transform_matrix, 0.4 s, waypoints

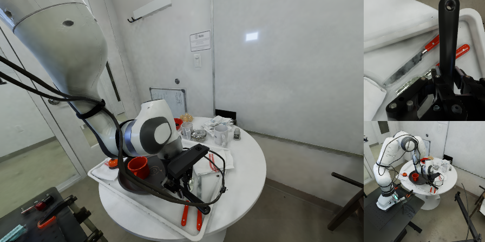R 447 -232 72, -7 -23 -97, -97 24 1, 26. Camera 208 -462 517, 70 56 -44, 56 -81 -14
matrix: -0.227 -0.972 -0.066 0.447 -0.943 0.236 -0.234 -0.232 0.243 0.009 -0.970 0.072; gripper: 0.026

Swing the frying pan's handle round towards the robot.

matrix: -0.684 -0.702 -0.196 0.369 -0.679 0.712 -0.182 -0.167 0.267 0.009 -0.964 0.081; gripper: 0.000
